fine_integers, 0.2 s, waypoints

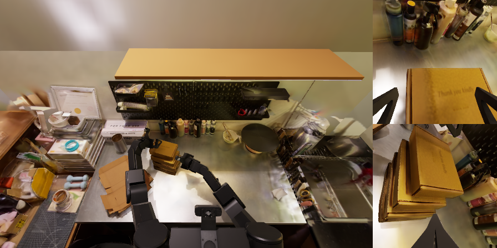R 549 120 198, 66 58 -47, 74 -40 54, 0. L 674 305 222, 63 -51 -59, -40 -86 31, 99. Camera -92 77 1235, 68 0 -73, 0 -100 0
54948,12034,19836,-20537,-16987,-15976,0,67364,30455,22189,24270,-3461,10721,9907

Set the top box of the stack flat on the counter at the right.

56289,13524,18854,-20245,-17736,-15499,0,68534,31921,21300,24391,-3252,10161,9907
